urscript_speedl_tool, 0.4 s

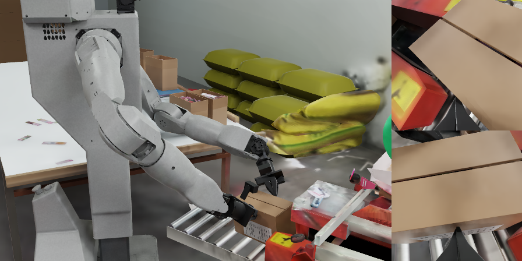R 199 823 1399, 65 54 53, 60 5 -79, 0. L 289 807 1492, 21 61 -76, -93 36 3, 0. Camera 839, 0 34 94, 100 0 0

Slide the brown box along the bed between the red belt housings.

speedl(in_tool([-0.008, 0.022, 0.002, 0.00, -0.02, -0.02]), a=5) # right
rq_move(255) # right
speedl(in_tool([0.005, -0.017, 0.018, 0.00, 0.00, 0.00]), a=5) # left
rq_move(255) # left
